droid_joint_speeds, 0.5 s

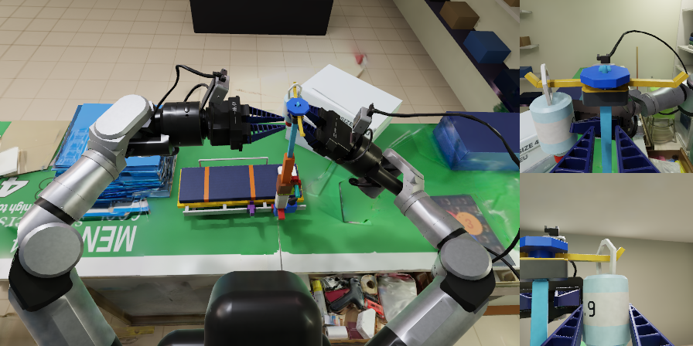R joints 78 -140 -90 -81 -60 -62 -28, 491 -113 478, 22 79 57, 96 -26 0, 40. L joints 41 160 65 -67 41 -57 -3, 438 -77 489, 4 -100 4, -100 -4 -3, 20. Camera -5 -1 922, 59 -6 -81, -4 -100 4

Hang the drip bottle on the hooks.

[0.03, -0.01, 0.00, 0.00, 0.00, -0.02, -0.03, 1.00, 0.00, 0.00, 0.00, 0.00, 0.00, 0.00, 0.00, 0.80]
